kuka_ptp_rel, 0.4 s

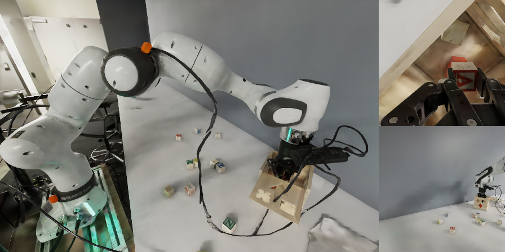R joints -30 44 -9 -73 6 118 -98, 602 -438 81, -1 1 -100, -87 50 1, 30. Camera 99 -579 513, 52 73 -45, 80 -59 -4

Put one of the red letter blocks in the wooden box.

PTP_REL {A1 0.00, A2 -0.30, A3 0.07, A4 -0.50, A5 -0.04, A6 0.48, A7 0.23}
GRIP(46.3)
